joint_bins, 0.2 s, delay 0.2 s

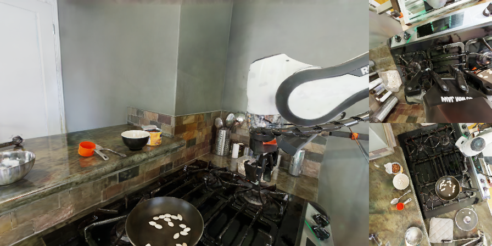R joints -5 -35 6 -155 -8 118 17, 334 -31 185, -7 -19 -98, 21 96 -20, 54. Camera 225 489 444, 61 -77 -20, -77 -63 7

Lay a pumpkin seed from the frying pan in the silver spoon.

136 153 132 150 133 134 116 86
